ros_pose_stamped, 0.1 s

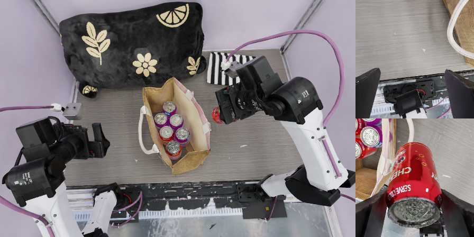R 244 -137 326, 41 27 -87, 40 -91 -9, 66. L 170 307 298, 62 -15 -77, -9 -99 12, 86. Camera -1 36 910, 37 0 -93, -4 -100 -2
right_pose: {position: {x: 0.2439, y: -0.1370, z: 0.3264}, orientation: {x: -0.949, y: -0.189, z: -0.233, w: 0.096}}
right_gripper: {position: 0.0657}
left_pose: {position: {x: 0.1705, y: 0.3070, z: 0.2983}, orientation: {x: 0.940, y: -0.025, z: 0.332, w: 0.071}}
left_gripper: {position: 0.0855}

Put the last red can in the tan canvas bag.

right_pose: {position: {x: 0.2063, y: -0.0910, z: 0.3657}, orientation: {x: -0.931, y: -0.190, z: -0.270, w: 0.156}}
right_gripper: {position: 0.0501}
left_pose: {position: {x: 0.1705, y: 0.3072, z: 0.2985}, orientation: {x: 0.940, y: -0.025, z: 0.333, w: 0.071}}
left_gripper: {position: 0.0856}
